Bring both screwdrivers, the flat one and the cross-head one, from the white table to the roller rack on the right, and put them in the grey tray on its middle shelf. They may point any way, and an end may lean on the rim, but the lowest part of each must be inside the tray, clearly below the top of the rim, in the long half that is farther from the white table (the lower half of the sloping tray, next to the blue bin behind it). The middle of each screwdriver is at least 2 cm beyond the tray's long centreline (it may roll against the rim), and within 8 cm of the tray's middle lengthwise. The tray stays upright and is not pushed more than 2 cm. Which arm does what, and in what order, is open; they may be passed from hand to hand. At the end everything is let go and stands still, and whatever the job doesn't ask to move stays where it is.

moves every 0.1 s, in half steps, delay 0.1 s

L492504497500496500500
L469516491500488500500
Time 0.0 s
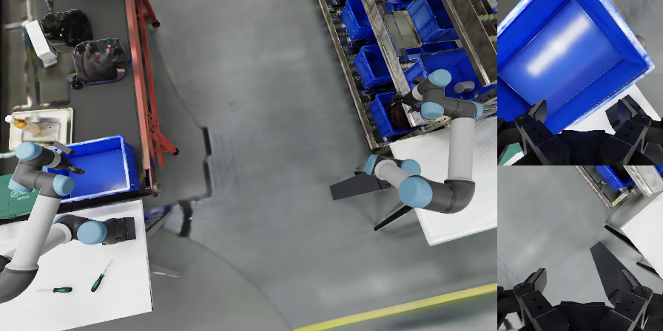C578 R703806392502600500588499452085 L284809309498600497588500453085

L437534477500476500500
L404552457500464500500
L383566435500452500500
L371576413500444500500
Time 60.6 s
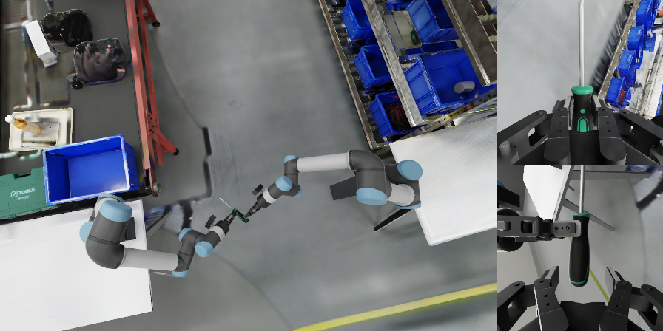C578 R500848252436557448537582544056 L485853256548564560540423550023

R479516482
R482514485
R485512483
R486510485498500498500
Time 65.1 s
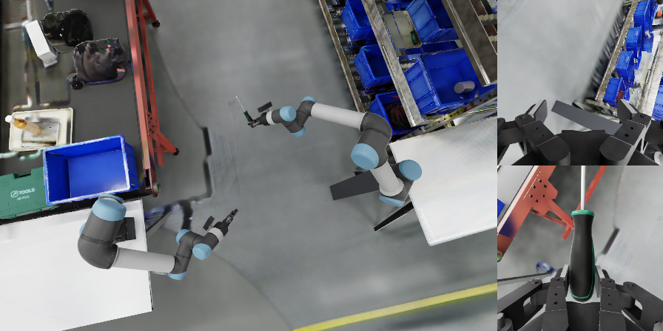C578 R507846392437576516567542561029 L484846255547564560540423550085

R682490809532524469490
R718488781526524466490
R779482789526524456490
R749484752521522461490
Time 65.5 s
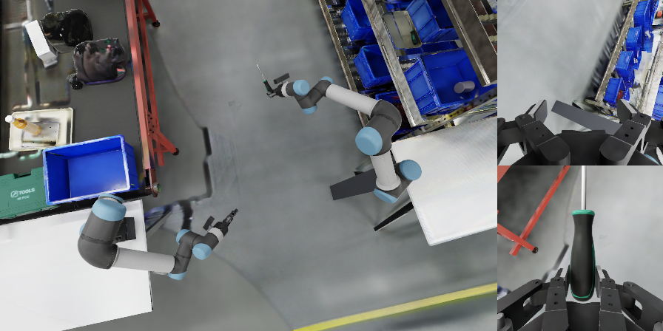C578 R552843455462583542584511554029 L484846255547564560540423550085

R764482710515520458490
R809478697510520453490
R773478671509518459490
R768478629502516462490
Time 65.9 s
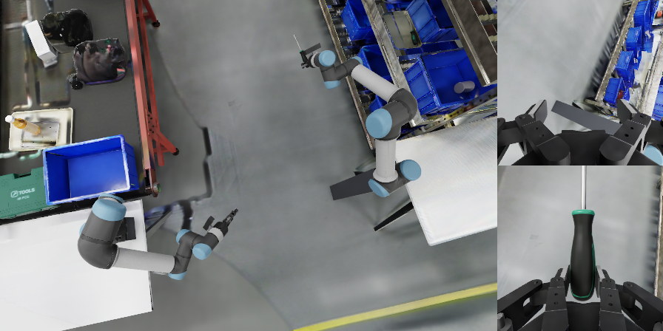C578 R605839492492585551589482543029 L484846255547564560540423550085

R790476610499516459490
R752478592498514465490
R725478561495512469490
R724478542493512470490
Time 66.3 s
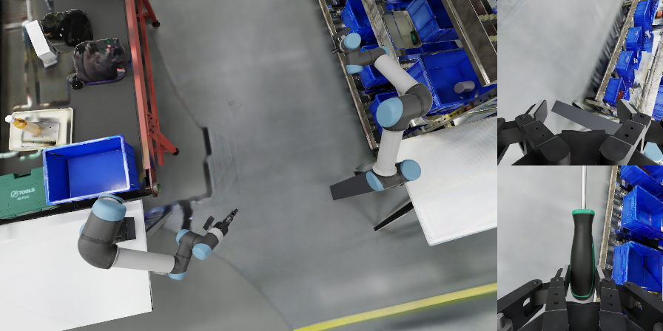C578 R643836506512585551587466537029 L484846255547564560540423550085

R772472545490514464490
R699478522490510474490
R620486508493506485490
R552492503497504493490
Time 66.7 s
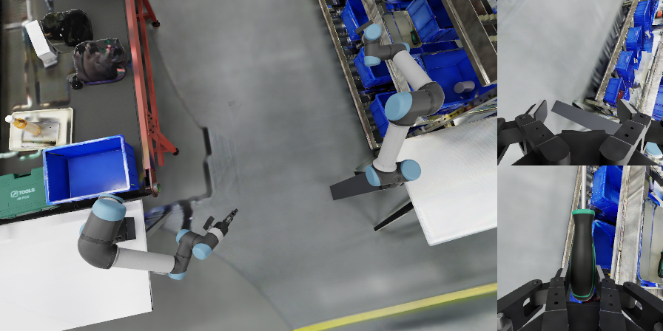C578 R683832512531584544582453533029 L484846255547564560540423550085

R512496500
hold
hold
hold
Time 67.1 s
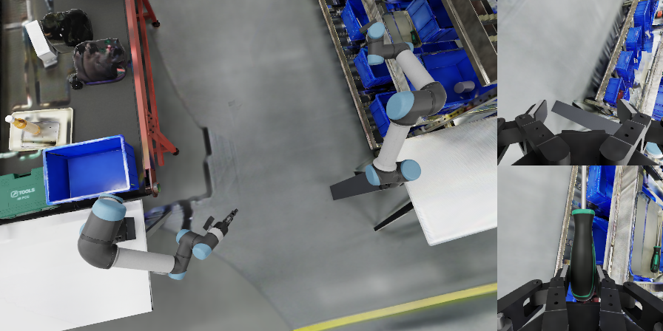C578 R687831513533584543581452532029 L484846255547564560540423550085

R509504510
R533512534497504506490
R572526567493510515490
R614542595488518524490
R652556607487522530490
R683564606486526534490
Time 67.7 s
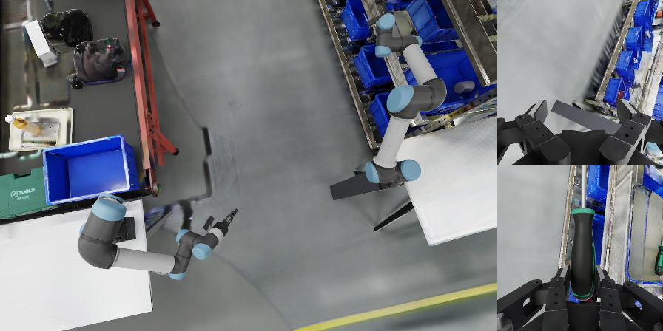C578 R705836527525590535589464527029 L484846255547564560540423550085

R705570596488528536490
R716570578489530539490
R715566557491530539490
R701564534494530537490
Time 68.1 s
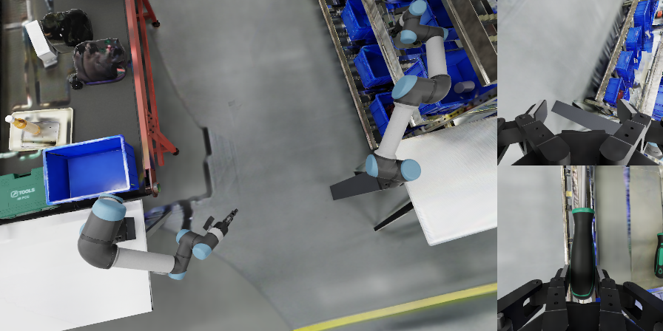C578 R738845541511596527598485514029 L484846255547564560540423550085

R674556516497526532490
R635546503498520524490
R585532498497512516490
R539520499499506508490
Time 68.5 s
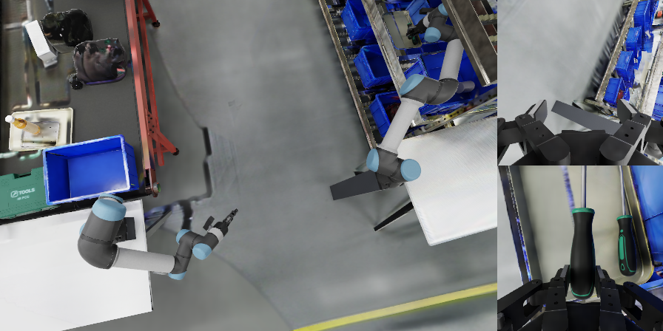C578 R770853544496597524600505498029 L484846255547564560540423550085

R510514500
R500510500
R502504500
R502508500
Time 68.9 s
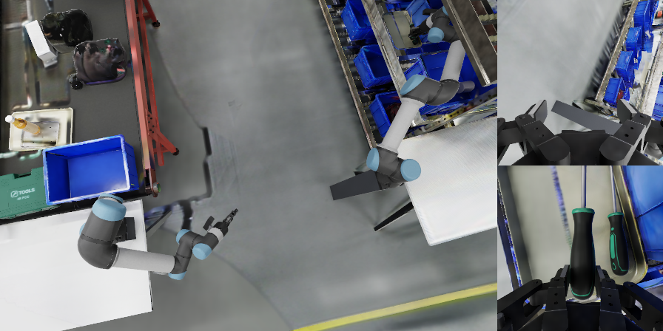C578 R771854544495597524600506497029 L484846255547564560540423550085

R500508500
R500506500
hold
hold
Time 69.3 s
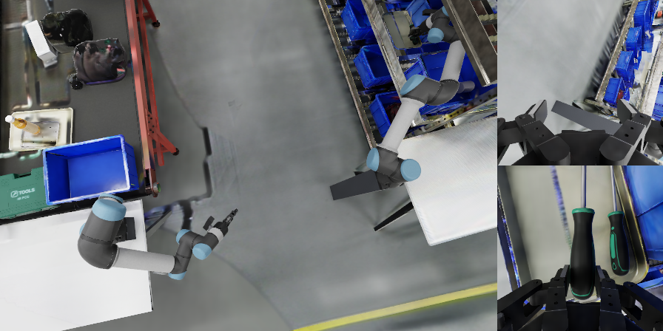C578 R771855544495597524600506497029 L484846255547564560540423550085

hold
R502512500
R506524501
R506534501
R506536501
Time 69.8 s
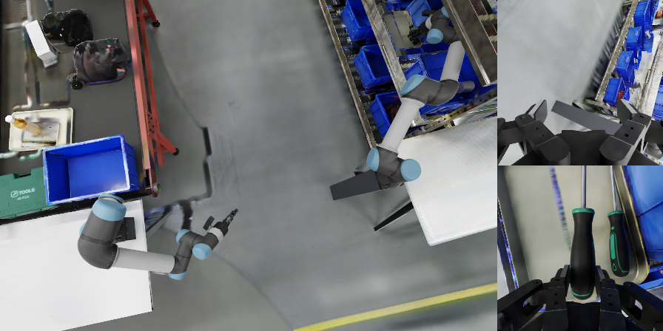C578 R771857544495597525600506497029 L484846255547564560540423550085

R504526501
R506526501498502500490
R506530501
R506538501
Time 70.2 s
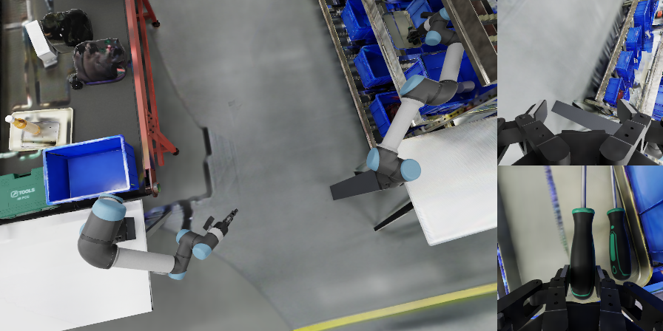C578 R772862545495597524600506496029 L484846255547564560540423550085

R506536501
R504526499
R502518498
R500516498
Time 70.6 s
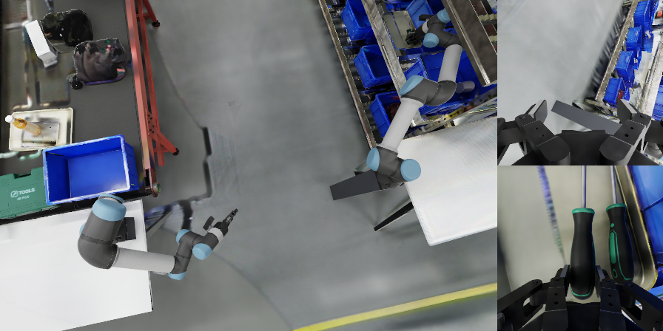C578 R773866545495597524600506496029 L484846255547564560540423550085

R506510499
R512510500
R516506503
R514508502
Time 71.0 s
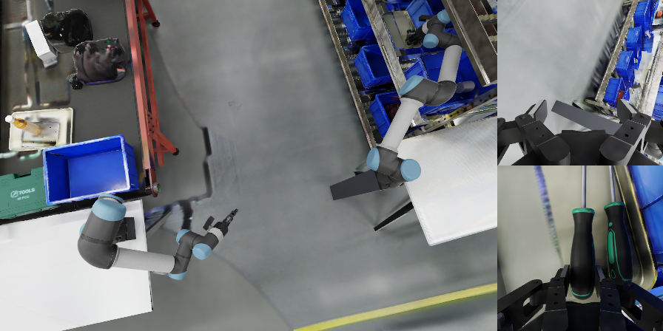C578 R774867545495597524600506496029 L484846255547564560540423550085

R514506502
R514506502
R510504502500500500514
R504504499500500500509
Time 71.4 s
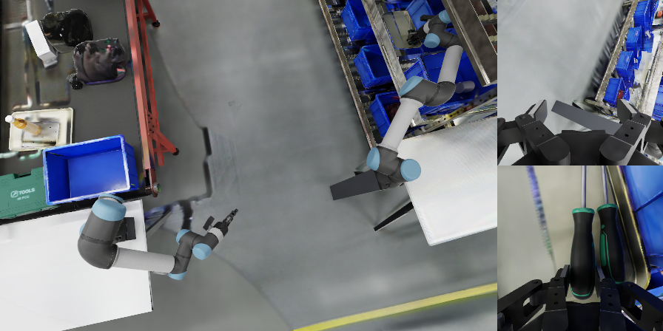C578 R776868546495597524600506496029 L484846255547564560540423550085

R500502498500500500509
R502496500
R502492500
R500490498
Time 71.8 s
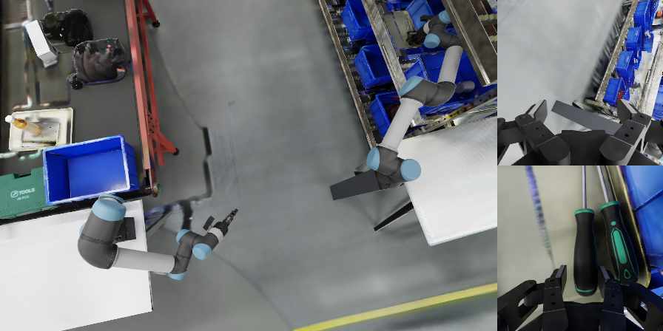C578 R777868546495597524600506496038 L484846255547564560540423550085

R501482496
R501470496
R503462496
R501462496
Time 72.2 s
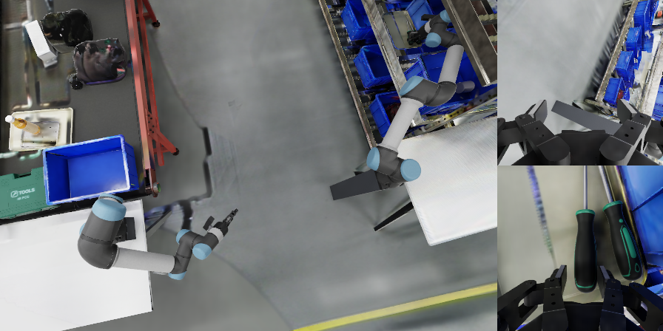C578 R777865545495597524600506496038 L484846255547564560540423550085

R503460496500500500518
R501460496500500500518
R503458496500500500516
R501466496
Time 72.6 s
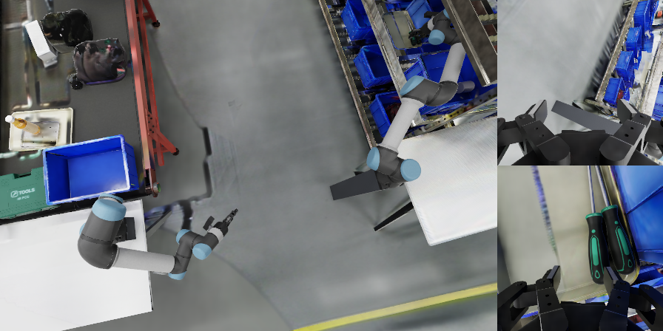C578 R777860545495597524600506496054 L484846255547564560540423550085

R500476498
R500486498
R500490500
R500490500
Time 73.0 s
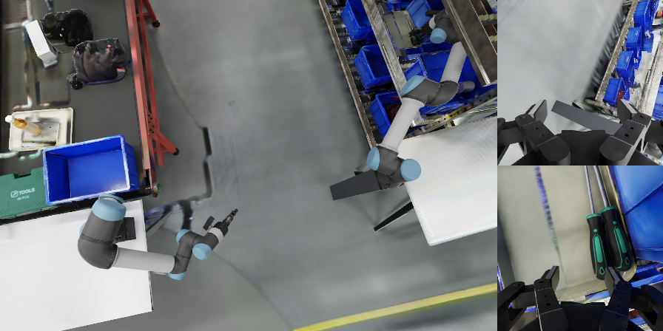C578 R777857544495597523600506496056 L484846255547564560540423550085

R500490500
R500494500
R500494500
hold
